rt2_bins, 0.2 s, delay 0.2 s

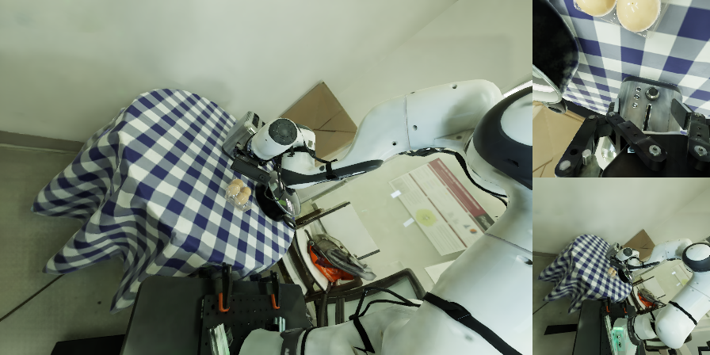R 619 44 108, 57 -36 -74, 26 93 -26, 70. Camera 74 422 461, 64 -63 -45, -15 -67 73

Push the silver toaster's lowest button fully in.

0 128 128 128 128 128 128 51
